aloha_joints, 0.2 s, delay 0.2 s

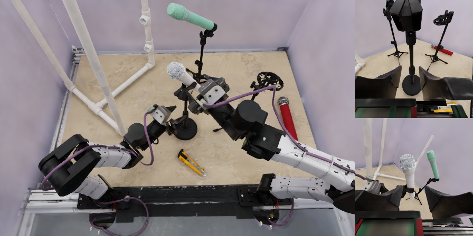R joints 61 59 56 9 24 -29, 250 -37 392, 80 59 10, 50 -75 44, 67. L joints -46 83 20 70 0 0, 278 16 185, 69 -72 11, -72 -69 1, 50. Camera -176 29 964, 48 -1 -88, -2 -100 0
[-0.796, 1.455, 0.350, 1.224, 0.000, -0.003, 0.56, 1.060, 1.026, 0.983, 0.162, 0.419, -0.513, 0.74]

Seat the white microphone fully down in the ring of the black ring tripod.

[-0.806, 1.459, 0.351, 1.228, -0.009, 0.005, 0.56, 1.058, 1.045, 0.993, 0.104, 0.396, -0.524, 0.75]
